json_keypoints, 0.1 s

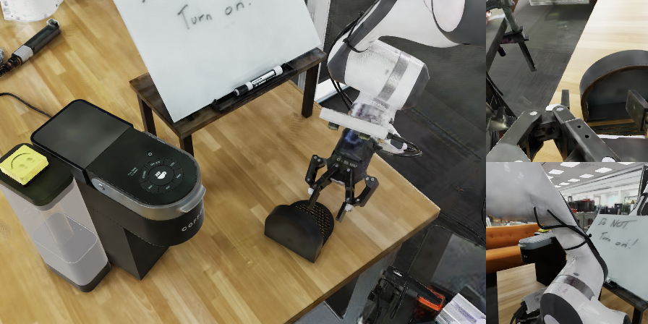R 370 -175 98, -5 89 -46, 98 -4 -17, 60. Camera 188 381 923, 36 -53 -77, -83 -56 0
{"arm": {"points": [375.3, -281.5, 153.6, 330.2, -173.6, 105.2, 409.0, -176.5, 91.6]}}

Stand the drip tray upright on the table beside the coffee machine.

{"arm": {"points": [367.6, -283.2, 131.1, 320.4, -175.7, 84.1, 399.2, -176.8, 70.5]}}
